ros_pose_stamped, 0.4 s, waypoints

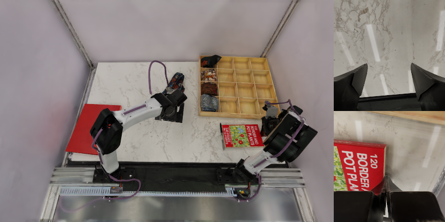R 220 -467 17, 34 15 -93, 8 -99 -13, 0. L 272 27 99, 40 -6 -91, -14 -99 0, 84. Camera -165 13 955, 49 3 -87, 1 -100 -3
right_pose: {position: {x: 0.2202, y: -0.4675, z: 0.0174}, orientation: {x: -0.982, y: -0.029, z: -0.173, w: 0.072}}
right_gripper: {position: 0.0000}
left_pose: {position: {x: 0.2718, y: 0.0274, z: 0.0989}, orientation: {x: 0.976, y: -0.067, z: 0.206, w: 0.016}}
left_gripper: {position: 0.0836}

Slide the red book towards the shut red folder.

right_pose: {position: {x: 0.2144, y: -0.4053, z: 0.0224}, orientation: {x: -0.979, y: -0.020, z: -0.173, w: 0.108}}
left_pose: {position: {x: 0.2719, y: 0.0275, z: 0.0989}, orientation: {x: 0.976, y: -0.067, z: 0.206, w: 0.016}}
left_gripper: {position: 0.0840}
